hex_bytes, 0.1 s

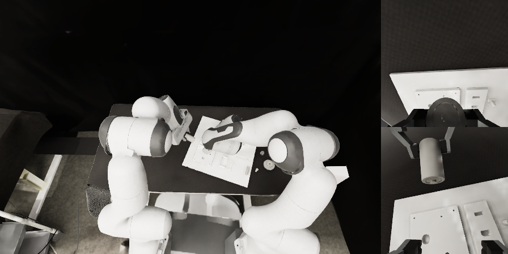R 111 1037 617, -39 91 14, 50 8 86, 57. L -17 1034 658, 42 89 -20, 40 1 91, 32. Camera 1152, 1 82 57, 100 -1 0

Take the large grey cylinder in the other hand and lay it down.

7CA8017ED8027DE85645D86379D7E880B7DF80EFFF
